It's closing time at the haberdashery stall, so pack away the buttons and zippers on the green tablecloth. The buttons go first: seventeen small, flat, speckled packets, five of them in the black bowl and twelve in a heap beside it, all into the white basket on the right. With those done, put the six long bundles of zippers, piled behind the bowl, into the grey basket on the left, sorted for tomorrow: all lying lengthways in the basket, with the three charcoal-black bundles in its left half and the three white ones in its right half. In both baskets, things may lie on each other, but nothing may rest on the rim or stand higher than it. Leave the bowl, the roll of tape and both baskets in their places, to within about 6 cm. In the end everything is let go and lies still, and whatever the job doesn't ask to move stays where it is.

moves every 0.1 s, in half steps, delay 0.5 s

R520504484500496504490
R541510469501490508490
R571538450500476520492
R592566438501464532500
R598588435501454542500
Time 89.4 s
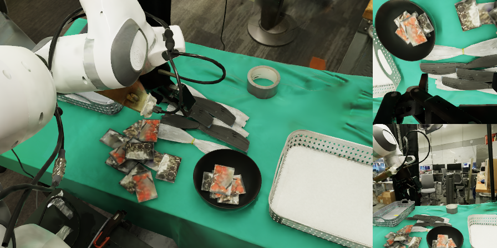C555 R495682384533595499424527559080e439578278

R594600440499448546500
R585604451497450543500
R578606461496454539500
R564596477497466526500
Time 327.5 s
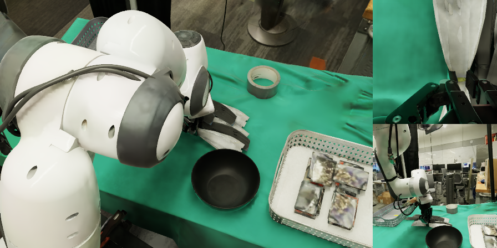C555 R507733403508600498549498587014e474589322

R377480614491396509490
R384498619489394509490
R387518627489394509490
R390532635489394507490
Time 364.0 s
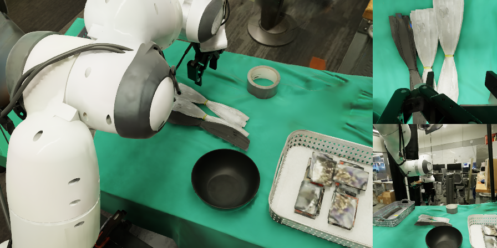C555 R514711434502600497556501583066e470597334

hold
hold
hold
hold
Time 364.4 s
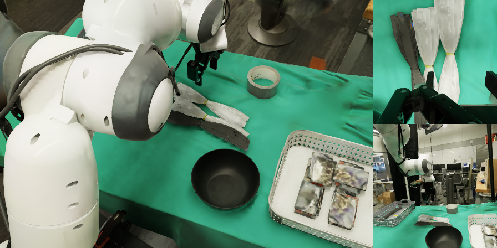C555 R514710433502600497557501582066e470596333

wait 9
R500498504
R502498504
R504522504500500498465
R504546504500500498465
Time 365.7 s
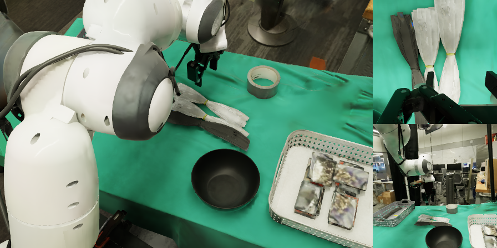C555 R514710433502600497557501582066e470596333

R506572503500500496467
R506588501498500496476
R508598499497500494484
R508600497497500494492
R508586495
R508572495
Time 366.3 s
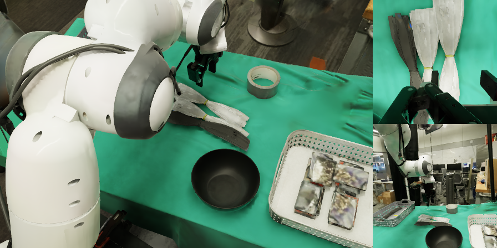C555 R514713434503600498557501582051e470597334

R508550495
R508534495
R508522495
R508514497
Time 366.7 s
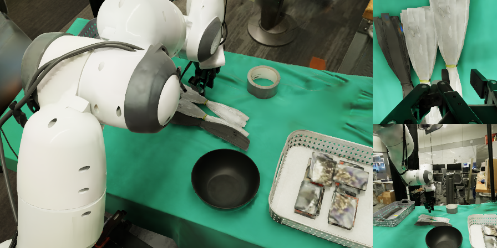C555 R514727434503600497558500582031e472603340

R508510497
R508508497
R508506497
R508502497
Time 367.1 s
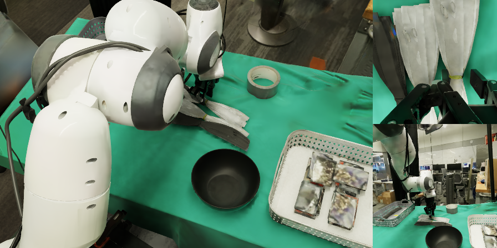C555 R515736434504600497558500582031e473607343

R508500497
R508500497
R508498497498500496473
R508498497498500496473
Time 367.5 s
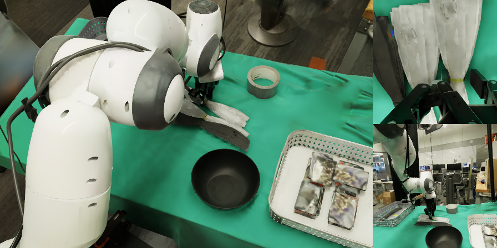C555 R515738434504600497558500582031e473608344

R506498497498500498476
R502500498498498498484
R500500498498500500491
R500500498500500500491
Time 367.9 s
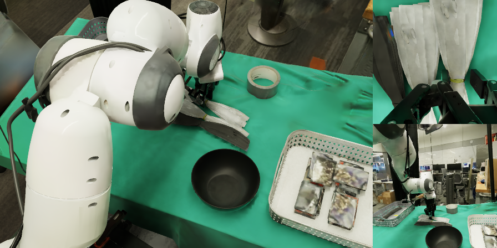C555 R515739434504600497558500582030e473608344

R500500498500500500491
R498474498
R498450498
R486412503498492500490
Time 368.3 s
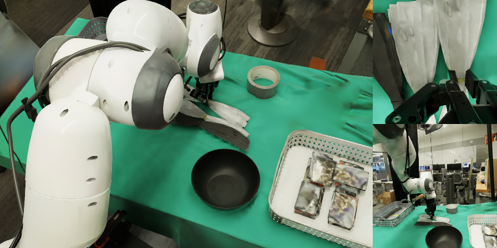C555 R515738434505600497558500582013e473608344

R472380505498486502490
R437362517498458504490
R408358524499434506490
R381382531497414506490
R369410534497404506490
R369442534497398506490
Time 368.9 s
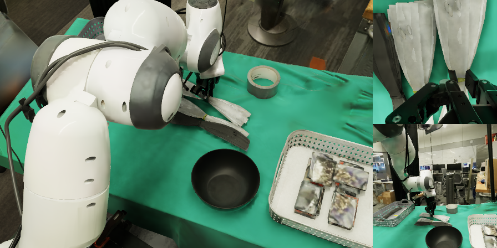C555 R516734435506600496557499582013e472606343

R375464536495396507490
R381482535495396507490
R385490538494394505490
R384502547494394505490
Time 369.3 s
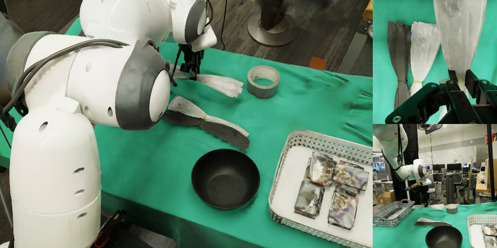C555 R503715441506600498530500595013e468600338

R383514553494394503490
R378532559492394503490
R372544564492396503490
R376564564494406503490
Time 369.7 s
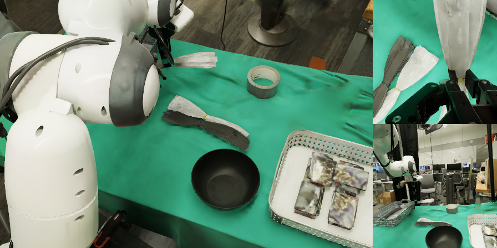C555 R484709447505600498480503598013e464599338

R384576565494416505490
R411588552496442504490
R436594543498464504490
R467586532498480504490
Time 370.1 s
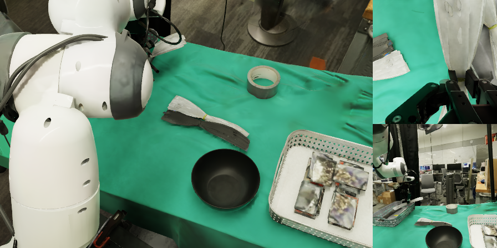C555 R466712453506600498434505575013e461603342

R485578526502488504490
R496558521502492504490
R500542514504494504490
R499520512504494504490
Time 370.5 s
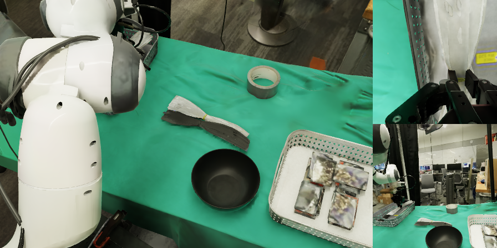C555 R449723460507600497411507545013e458612351

R499504508504494504490
R499498506504494504490
R498498504502494504490
R498498502502494502523
